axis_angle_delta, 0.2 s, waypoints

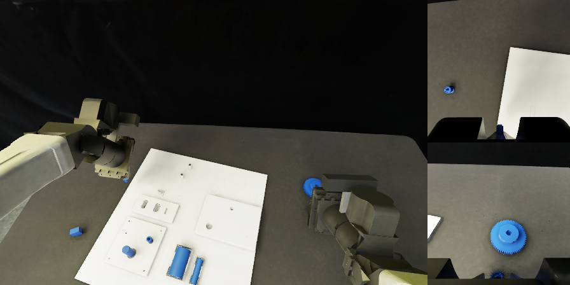R 432 -251 23, 81 4 -59, 5 -100 0, 35. L 461 258 67, 44 9 -89, 0 -99 -10, 7. Camera 198 -25 569, 62 9 -78, 10 -99 -3

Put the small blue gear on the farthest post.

right position: 0.0 0.0 0.0; gripper: 3.5
left position: -3.1 -2.7 0.8; rotation: 0.79 0.14 -0.59 9.9; gripper: 0.0
